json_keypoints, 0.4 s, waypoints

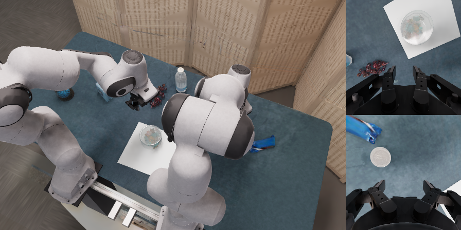R 420 -264 115, -15 -1 -99, -85 50 13, 82. L 331 95 172, 5 3 -100, -92 39 -3, 38. Camera -245 -315 1249, 47 21 -86, 42 -91 0
{"right": {"points": [438.6, -262.1, 233.4, 463.6, -289.3, 108.3, 376.4, -237.7, 121.4]}, "left": {"points": [324.8, 92.2, 292.0, 304.1, 106.5, 171.1, 357.1, 84.2, 173.1]}}

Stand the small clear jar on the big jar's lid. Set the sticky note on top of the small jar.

{"right": {"points": [437.8, -342.1, 232.4, 486.0, -356.5, 112.2, 387.7, -330.1, 112.6]}, "left": {"points": [364.8, 149.6, 275.4, 338.6, 138.2, 155.3, 396.0, 142.8, 156.2]}}
